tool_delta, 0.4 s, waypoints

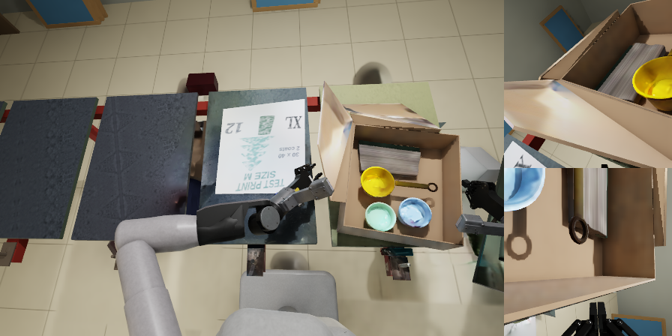R 529 859 270, -26 50 83, 12 -83 54, 0. L 97 836 319, 59 46 67, 49 46 -74, 27. Camera 933, -11 92 37, 99 12 0

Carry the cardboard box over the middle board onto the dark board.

R500500500500500500500 L496502507500500501505
